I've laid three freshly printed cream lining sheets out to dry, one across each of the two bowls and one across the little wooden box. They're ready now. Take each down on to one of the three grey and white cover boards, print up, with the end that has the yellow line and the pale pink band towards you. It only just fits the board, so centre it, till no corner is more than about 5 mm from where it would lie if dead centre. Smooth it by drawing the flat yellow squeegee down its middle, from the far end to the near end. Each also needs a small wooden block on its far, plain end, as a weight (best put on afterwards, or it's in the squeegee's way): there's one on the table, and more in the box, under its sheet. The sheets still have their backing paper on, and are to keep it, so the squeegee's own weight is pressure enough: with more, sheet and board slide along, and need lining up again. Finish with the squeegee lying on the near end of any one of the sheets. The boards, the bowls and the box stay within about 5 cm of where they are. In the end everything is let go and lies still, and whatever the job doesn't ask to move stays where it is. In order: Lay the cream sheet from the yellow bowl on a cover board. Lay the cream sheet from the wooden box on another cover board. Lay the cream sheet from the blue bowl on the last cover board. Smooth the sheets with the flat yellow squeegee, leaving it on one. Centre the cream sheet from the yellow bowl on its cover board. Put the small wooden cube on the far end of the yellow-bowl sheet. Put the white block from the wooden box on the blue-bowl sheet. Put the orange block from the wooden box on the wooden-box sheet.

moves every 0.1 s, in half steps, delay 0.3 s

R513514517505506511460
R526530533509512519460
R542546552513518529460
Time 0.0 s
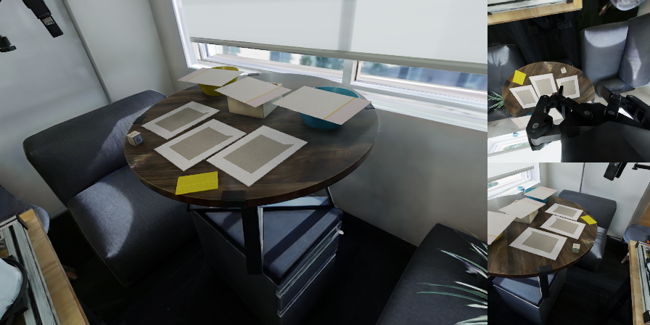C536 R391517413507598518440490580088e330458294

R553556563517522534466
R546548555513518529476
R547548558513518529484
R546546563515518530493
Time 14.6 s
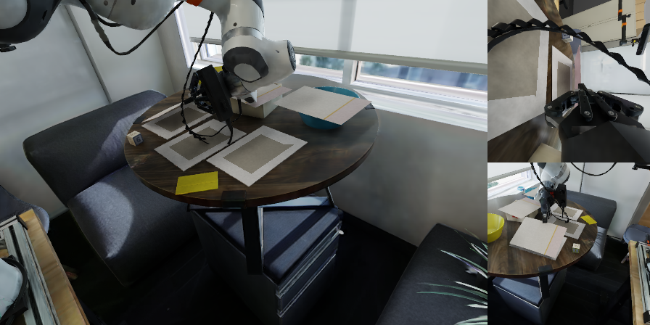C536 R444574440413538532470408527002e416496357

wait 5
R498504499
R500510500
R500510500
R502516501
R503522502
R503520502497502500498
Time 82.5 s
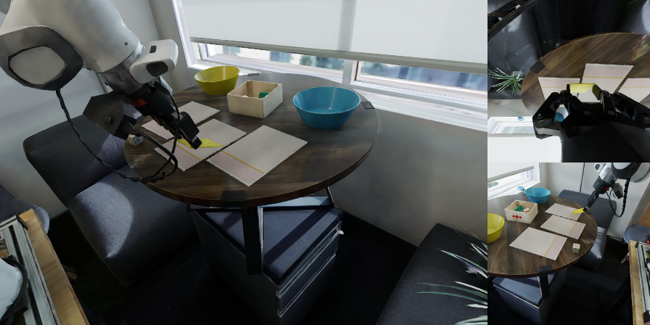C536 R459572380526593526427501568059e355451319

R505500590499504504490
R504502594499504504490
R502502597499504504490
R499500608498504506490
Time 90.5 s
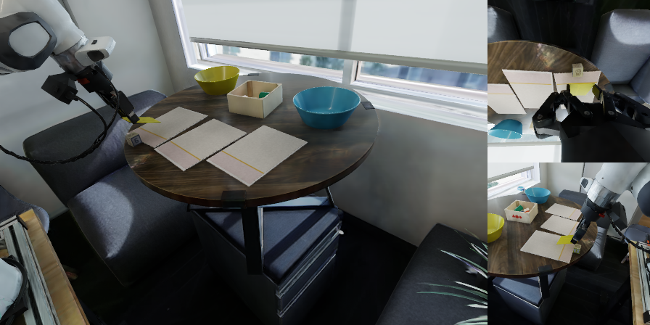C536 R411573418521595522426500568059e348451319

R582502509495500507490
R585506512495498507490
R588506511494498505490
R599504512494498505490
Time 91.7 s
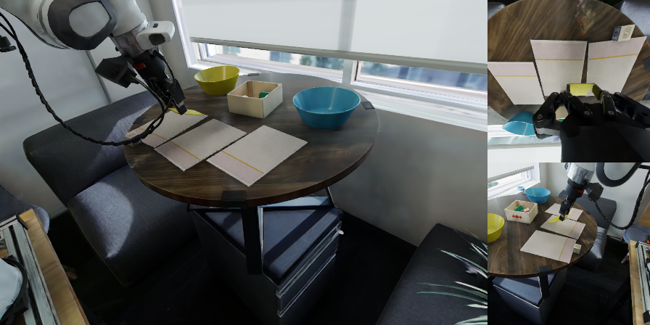C536 R448570417518597518430500571059e366452329

R583504511495498504490
R563522505495498504490
R543534501
R530540497
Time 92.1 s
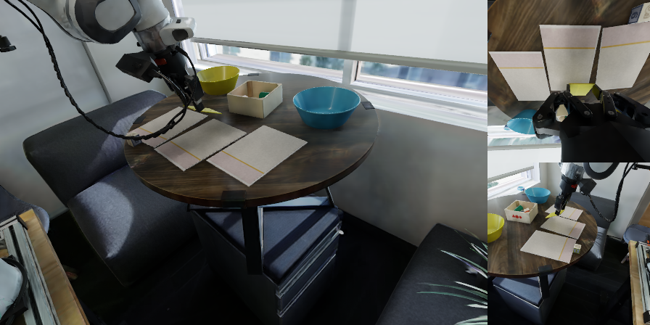C536 R457570418517597516430500572059e372454332

R524534497
R518528498
R517522500
R514520500
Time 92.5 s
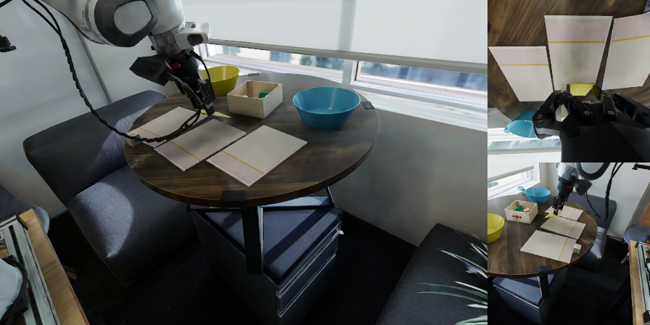C536 R463575417515598514431500572059e378456335

R511522498
R510522497
R508524496
R508520496
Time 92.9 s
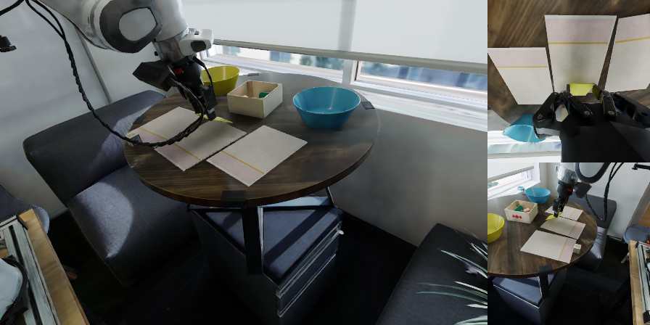C536 R463577417514598514431500572059e379457336

R508514496
R508510496
R508508496
R508506496
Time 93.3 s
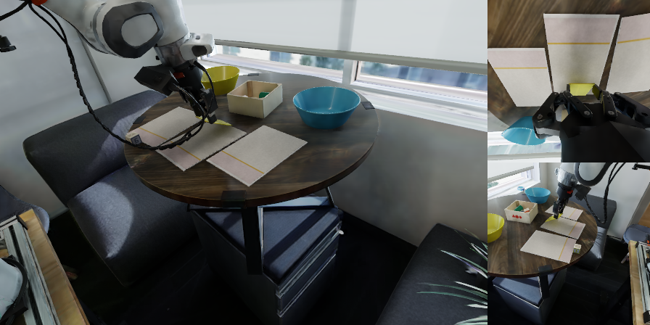C536 R463580417514598514430500572059e380457337

R510506497
R507506497
R506504499
hold
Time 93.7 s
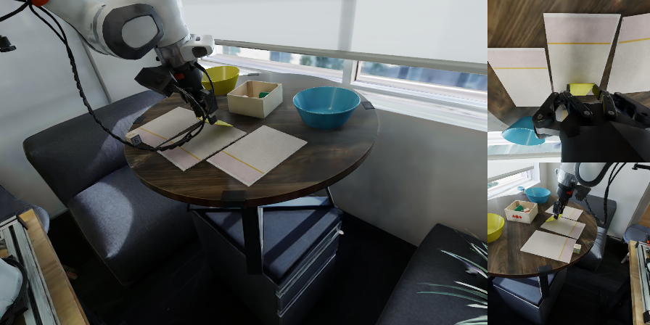C536 R463580417515598514430500572059e380457337

hold
hold
hold
R478500479
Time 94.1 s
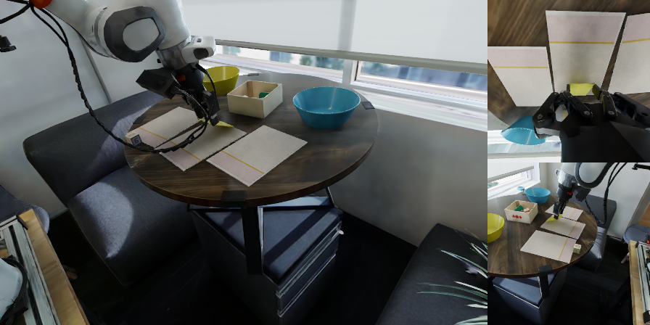C536 R464581416515598515430500571059e381457337

R456500459
R447498450499500502490
R432494434497502505490
R420490426497502505490
R413488418497502508490
R429488434498502506490
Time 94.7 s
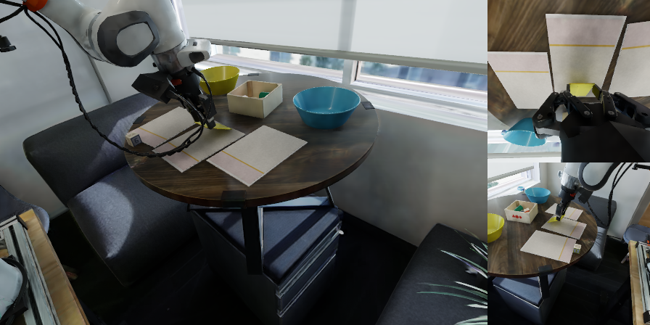C536 R460582412516598514429501571059e378456335

R427488433498502506490
R424486431498502506490
R417486423497502508490
R431486438498502506490
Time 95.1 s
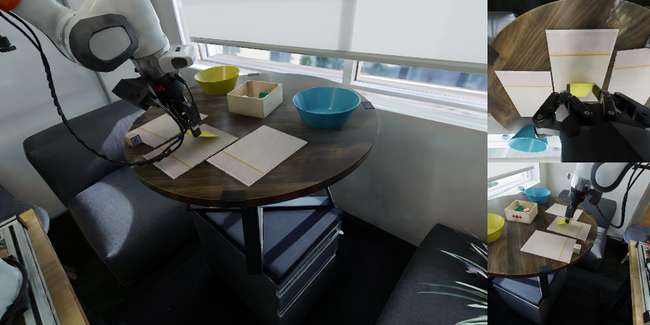C536 R451582403514598512429501571059e370453330

R428484436498502506490
R424484431497502508490
R416484425497502508490
R430484440497502508490
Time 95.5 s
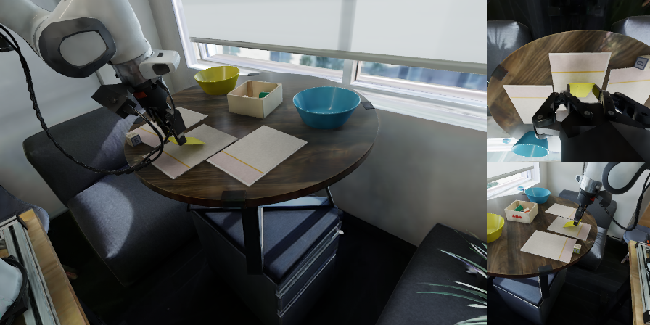C536 R443582395513599511429501571059e362451324

R427484438497502508490
R422484437497502508490
R415484429499502509490
R429484444500502507490
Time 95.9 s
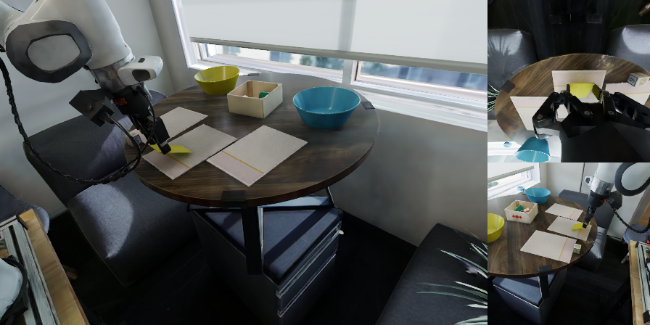C536 R435581386511599508429502571059e353451318

R431466448
R432448451
R462440488507496505490
R491440523512490501490
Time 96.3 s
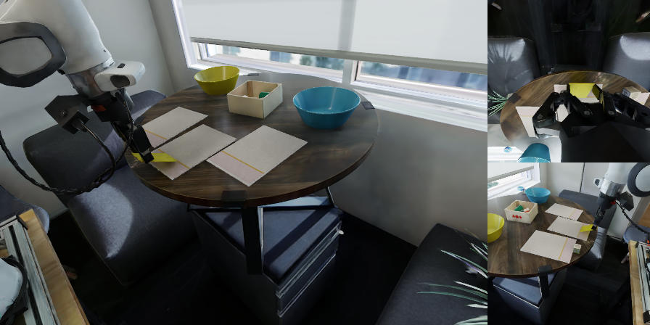C536 R428581378509599506429502571059e345452313

R501456533510490503490
R517476552509488504490
R531488567511488505490
R547496583511486505490
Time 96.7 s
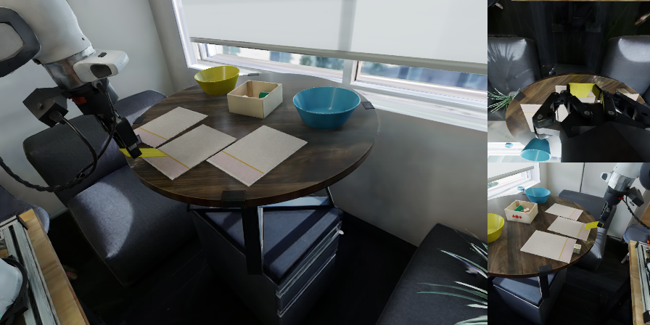C536 R425574376511599508427502569059e337454306

R540502571510490507490
R547508575510488507490
R552508582511488505490
R558506591512486504490
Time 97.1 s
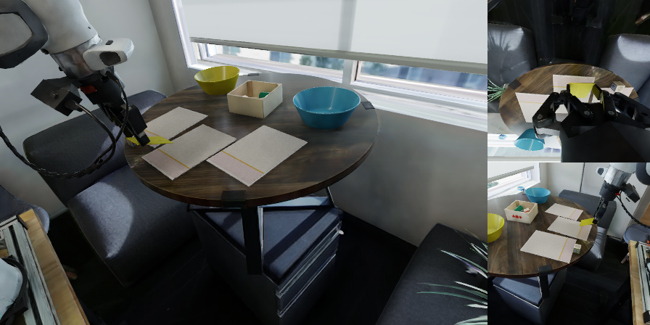C536 R430571384512598513422501563059e342452309

R546506577509490504490
R545508581509486504490
R546508587512484504490
R551506598515480503490
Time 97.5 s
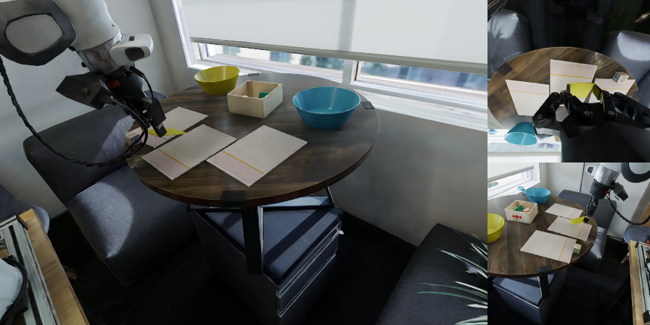C536 R436572393511598518419499558059e351451314

R540506578512486504490
R528510584516480502490
R514510594520472500490
R507508583518474498490
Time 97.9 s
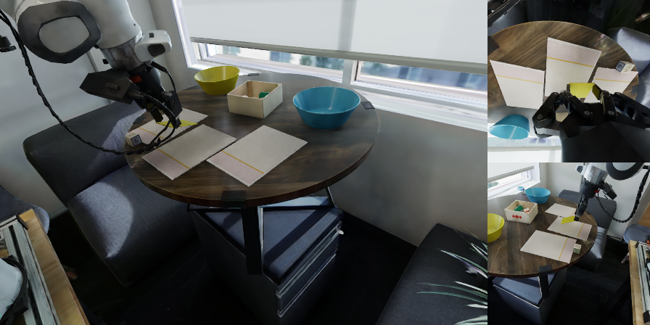C536 R443572404509597524413496550059e360451321

R494508584520470497490
R483510586522466496490
R468510590528460495490
R459512591529456494490
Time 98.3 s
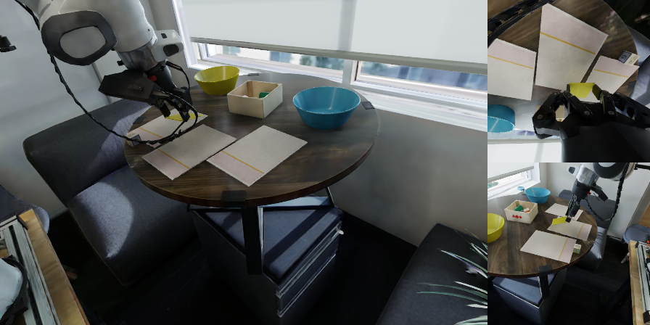C536 R444574413507595532408494539059e366452326

R453512589529456494490
R452510591529456494490
R451508593530456492490
R449508592529456494490
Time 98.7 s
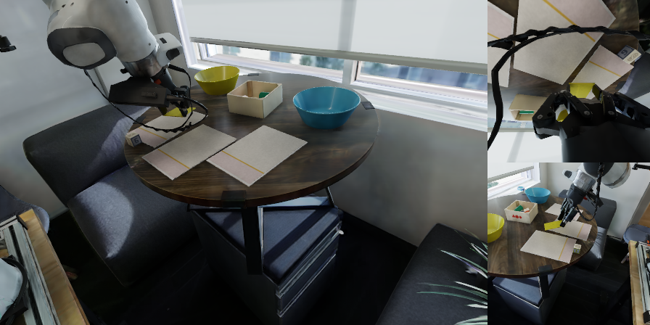C536 R438576425501589546401493515059e368453331

R459504574522466496490
R464508568520472500490
R469510561519476501490
R470512559519478501490
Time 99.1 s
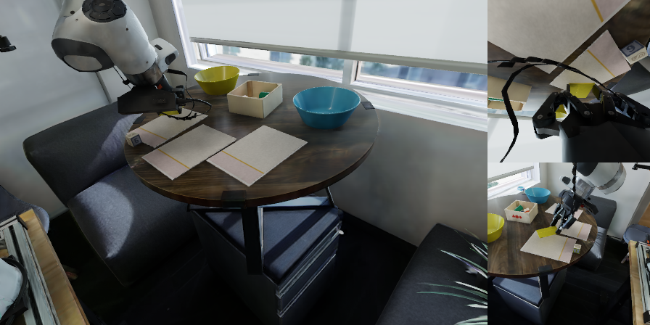C536 R431579435495583556400498494059e370454336

R473510555516480502490
R480512545512486504490
R485510538511492505490
R488510533509496504490
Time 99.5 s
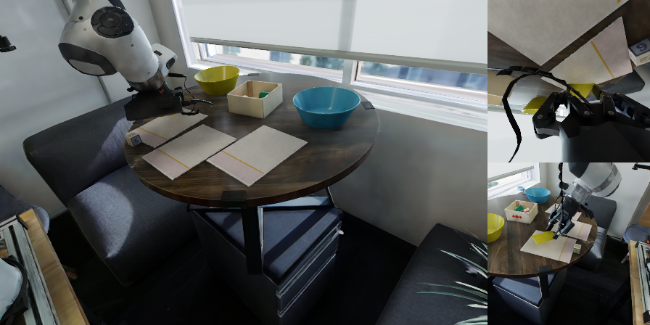C536 R429581439491580559401501484059e372456339

R491508530508498506490
R489508529508498506490
R492508529508498506490
R492504529508498506490
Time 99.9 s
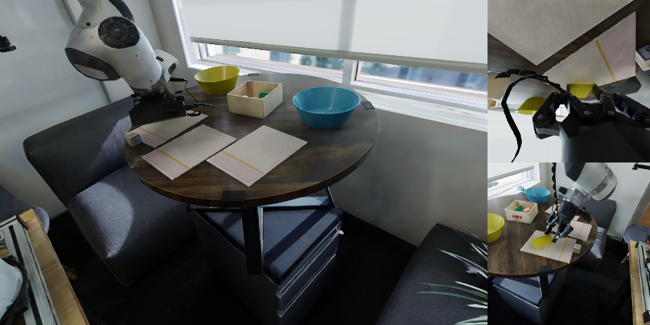C536 R427585440489579560402501480059e374457342

R492498529507498505490
R492492529507498505490
R492490529509500504490
R491488526509500504490
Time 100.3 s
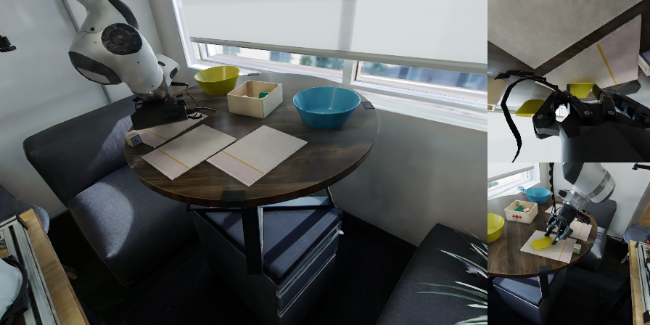C536 R427588441488579560402501480059e376458343

R491490526507500505490
R492490521505498503490
R496494517
R497498508
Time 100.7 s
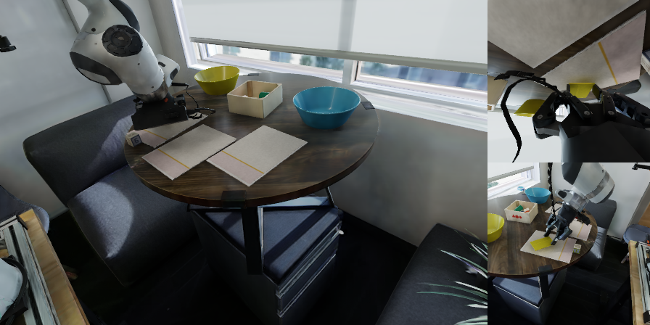C536 R427587442488578561402501480059e376458344

hold
hold
hold
hold
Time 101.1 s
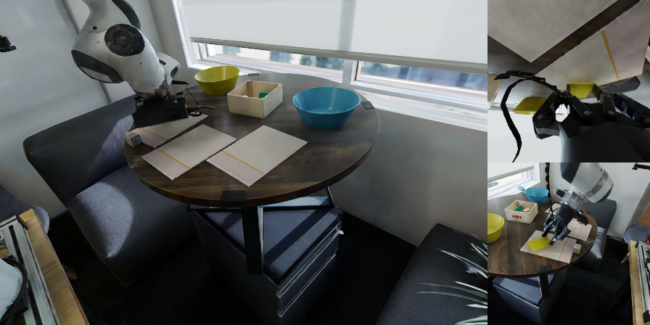C536 R426586444487577563402500479059e376458344

hold
R501506498
R501516498
R501524498
R501530498497500500490
R503522500
R503514502
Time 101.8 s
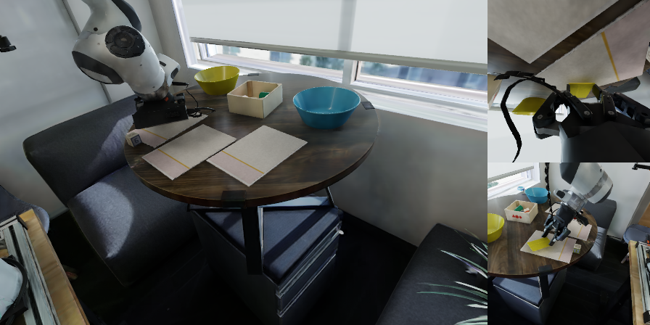C536 R426587444487577563402500479059e376459345

R519506518498502499490
R532504531498506499490
R544506541498508499490
R552510547498510499490
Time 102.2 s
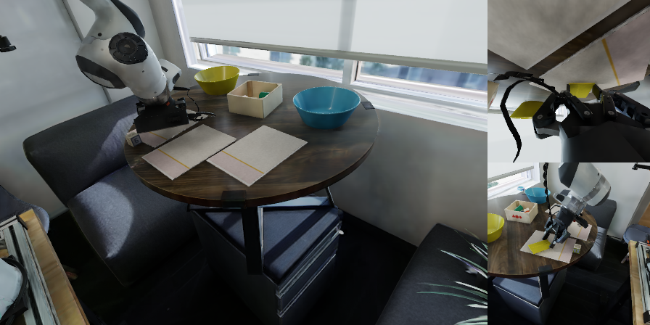C536 R426590444486577562402499479059e378460347

R557512551496510499490
R560512550494512498490
R559512548493512500490
R557512544494512498490
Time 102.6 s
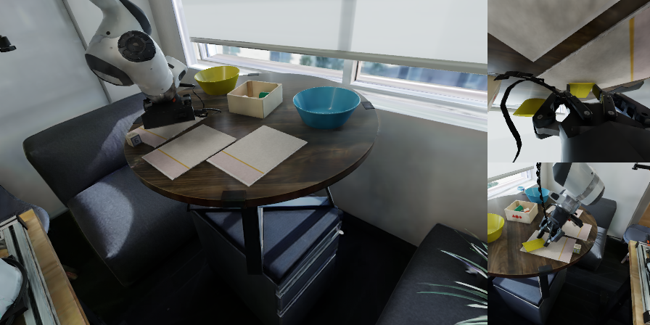C536 R430589450487576564402500480059e380462349

R550508536494510498490
R544504531494508498490
R533476519491508499490
R523450509490510500490
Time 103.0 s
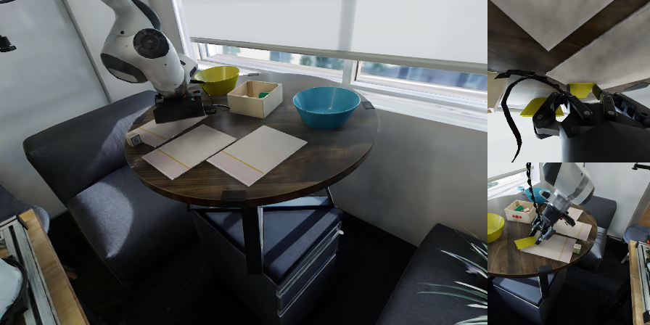C536 R437590457489576564401500483059e384465354

R517442504483520503490
R512440501478532504490
R507448497472540505490
R504458498469546505490
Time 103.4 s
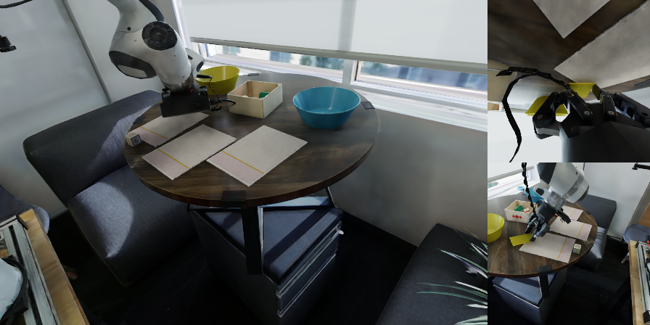C536 R442587461490578562401498487059e384467355

R505466496468548507490
R508470496469548505490
R512470497469550505490
R512468497471550506490
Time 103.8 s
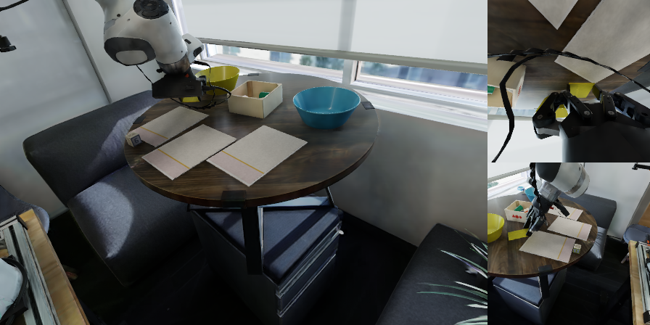C536 R443582462496585553400494502059e380465355

R508468499471550506490
R510468500470548508490
R512470501470548508490
R517474504470548508490
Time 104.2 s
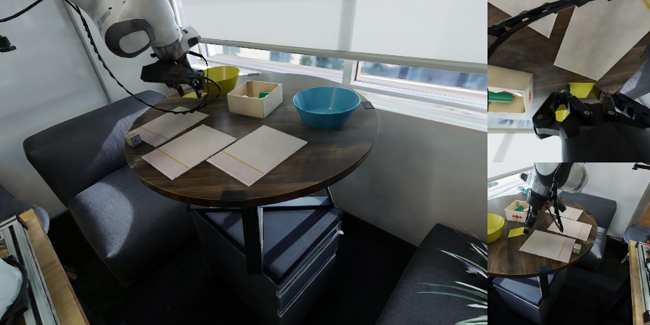C536 R444578462504593537404493528059e376465357

R518480506469548505490
R520486507468548504490
R515506506473542500490
R514520505478534499490
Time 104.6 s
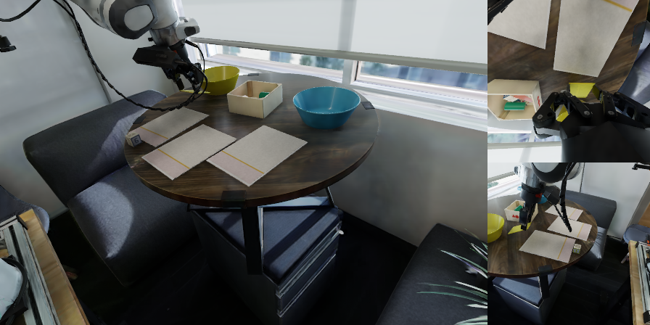C536 R444574461505597524412493546059e374465359

R513526502483524496490
R511526498488516496490
R511518495492512494490
R508514496493510495490
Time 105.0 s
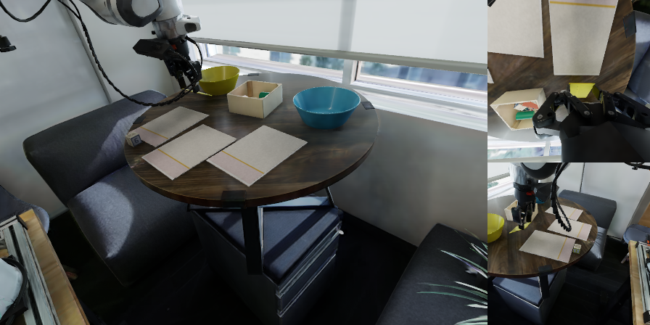C536 R444575462504599512421495561059e374468364

R506510495495508494490
R505510496496506495490
R505510496497506493490
R506506499497506493490
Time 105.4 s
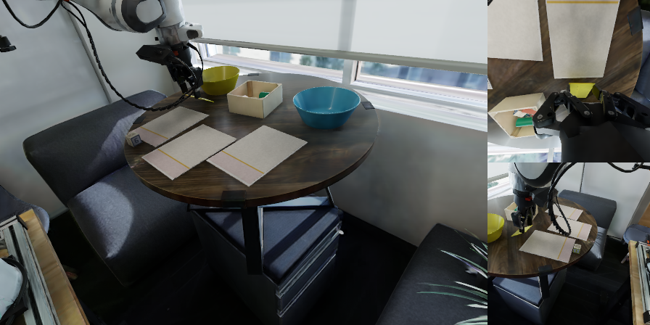C536 R444579461504600509423497564059e374471366

R506502499497506493490
R507500500499506494490
R506498502500506493490
R506496502500506493490
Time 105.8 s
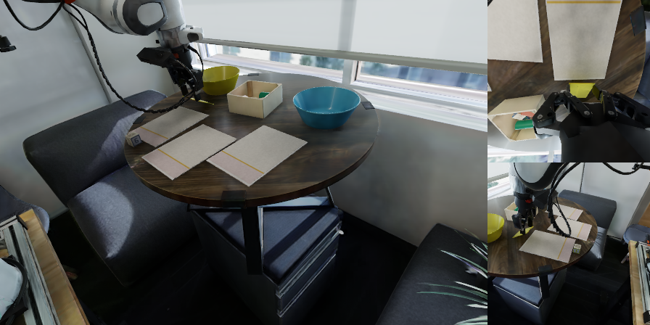C536 R444581461503600508423498564059e374471367

R506496502500506493490
R506496499499506494490
R504498498499504494490
hold
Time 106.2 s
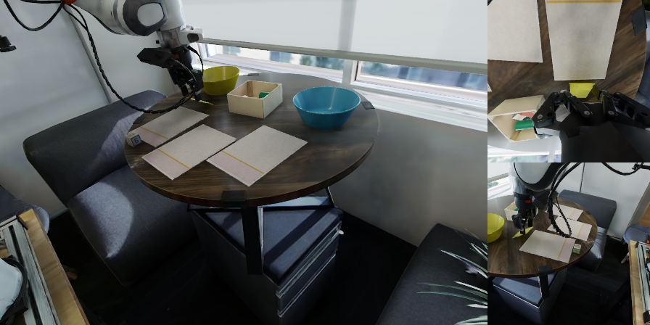C536 R444581461504600508424498565059e374471367

hold
hold
hold
hold
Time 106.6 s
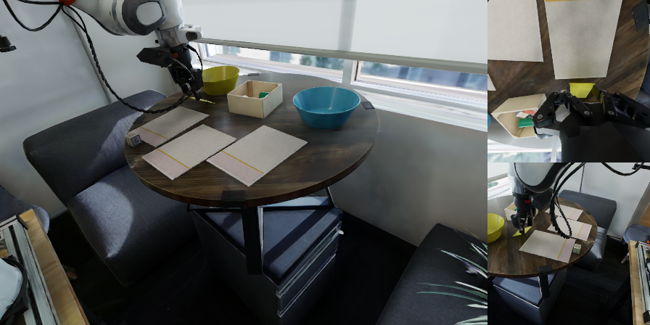C536 R445581461507599507425500566059e374471367

hold
hold
hold
hold
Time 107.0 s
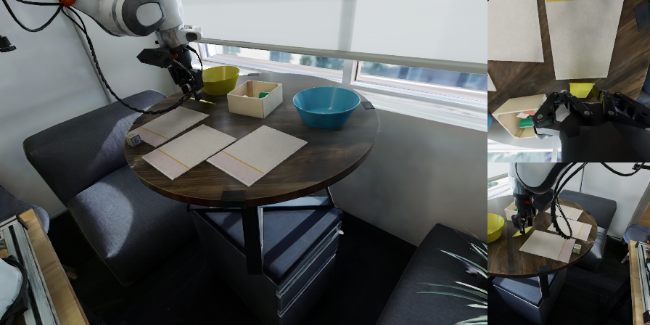C536 R445581461507599507425501567059e373471367

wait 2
R487486488506492499490
R475472477511486498490
R467476471518474496490
R463484466525462493490
R461494465529456494490
R460502466532454493490
R462504468533452494490
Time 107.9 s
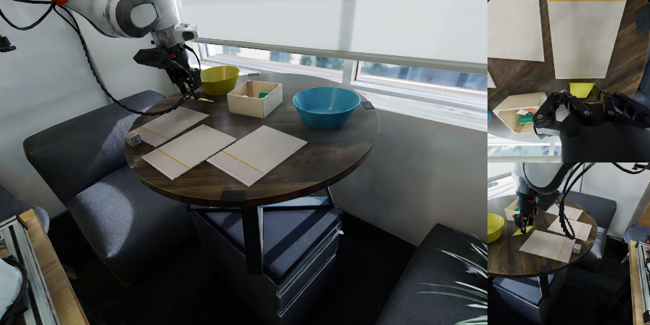C536 R444579460510599513421500562059e372468363

R466502468535452493490
R469500471533452492490
R472498470533454489490
R475496473533454489490
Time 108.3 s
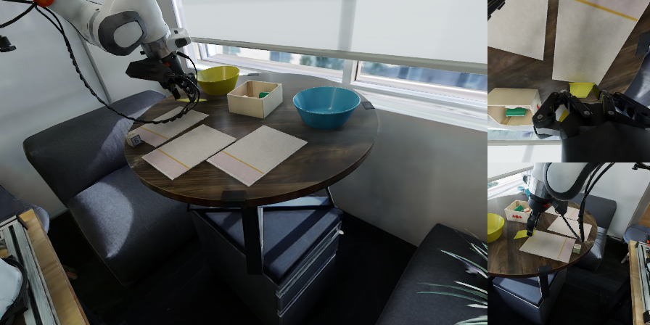C536 R438581456509594532408495540059e372462355

R476496475534454487490
R476498478534454487490
R480500480535454486490
R482512487528462488490
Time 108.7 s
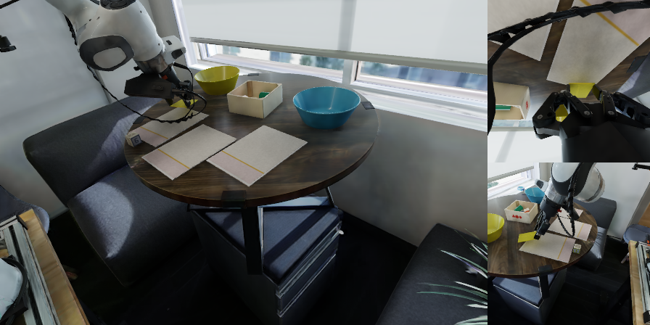C536 R435582452504588547402494521059e373460350

R485516497522470494490
R488516506517478497490
R490516515514484498490
R493514517510490500490
